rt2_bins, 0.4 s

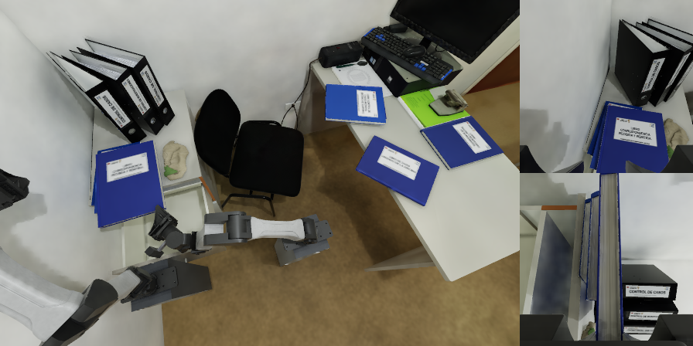R 265 229 27, 80 61 0, 0 0 100, 25. L 267 424 405, 87 17 -47, 20 -98 1, 46. Camera -92 -87 906, 41 -12 -91, -29 -96 0

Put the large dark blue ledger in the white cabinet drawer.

0 127 128 128 128 128 128 255 128 128 128 128 128 128 96
